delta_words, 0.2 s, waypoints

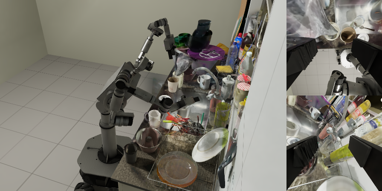R 325 973 1356, 73 25 64, 58 -71 -39, 65. L 244 944 1977, 24 97 -10, -35 -1 -94, 72. Base. Head -2 42. Camera 1236, 0 56 83, 100 0 0

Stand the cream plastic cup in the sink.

R right 0 close 1 L right 0 tipaway 0 B501500495 E500500
